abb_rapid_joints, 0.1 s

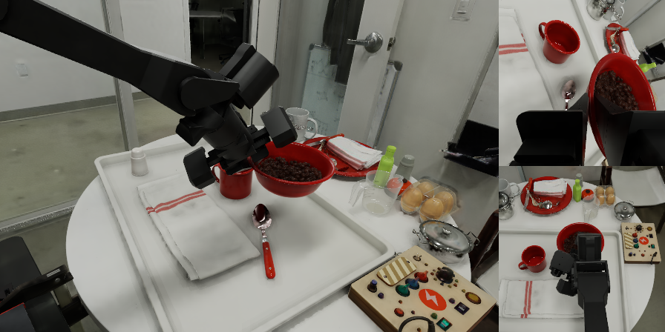R joints -10 96 67 -20 -18 -65, 445 -27 180, 67 20 -71, 68 -53 50, 4. Camera 75 -362 461, 64 59 -50, 70 -71 5
MoveAbsJ [-10.5,95.8,67.1,-20.1,-18.5,-65.3], vmax, fine, tool0;
g_MoveTo 4.2;

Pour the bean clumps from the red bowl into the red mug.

MoveAbsJ [-10.5,95.8,66.6,-19.1,-18.5,-65.8], vmax, fine, tool0;
g_MoveTo 0.0;
